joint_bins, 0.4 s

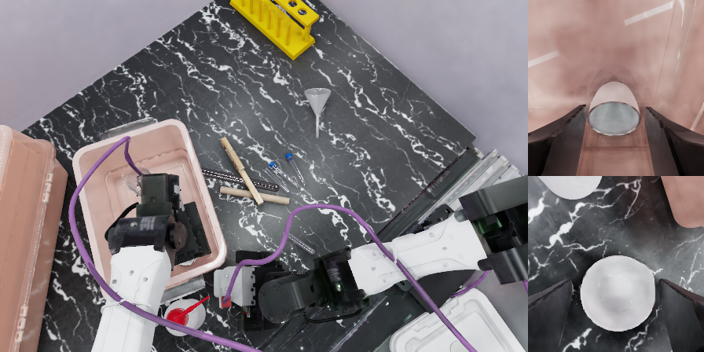R joints 67 92 35 15 12 11, 173 26 28, 48 58 -66, 77 -64 0, 82. L joints -37 117 86 -50 -3 -16, 307 72 40, 16 -5 -99, -36 -93 -1, 57. Camera 152 6 776, 23 -20 -95, -66 -76 1

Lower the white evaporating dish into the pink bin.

128 128 128 127 128 128 225 128 128 128 128 128 128 160
